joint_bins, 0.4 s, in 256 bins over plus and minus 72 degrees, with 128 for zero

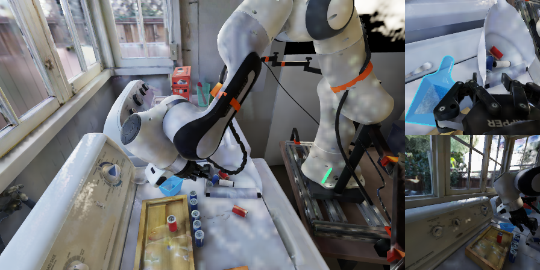R joints 14 31 17 -102 -20 97 -44, 458 190 66, -38 -46 -80, -92 19 33, 57. Camera 385 679 558, 12 -83 -54, -99 -15 0

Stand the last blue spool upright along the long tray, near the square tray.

119 114 133 110 132 147 98 167
